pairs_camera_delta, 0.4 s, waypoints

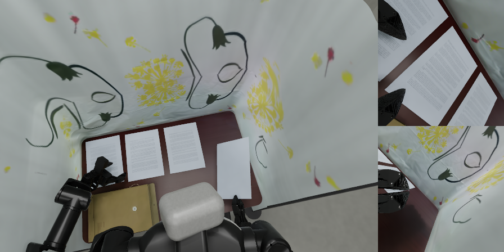R 229 346 1076, -10 -86 50, 75 27 60, 2. L -386 233 1243, 36 -15 92, 83 51 -24, 92. Camera 1301, -1 -41 -91

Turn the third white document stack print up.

R: position x=+8 y=-55 z=+14 rotation rx=+4.0 ry=+34.1 rz=-17.9 grip=-2 | L: position x=+0 y=+0 z=+0 grip=+1
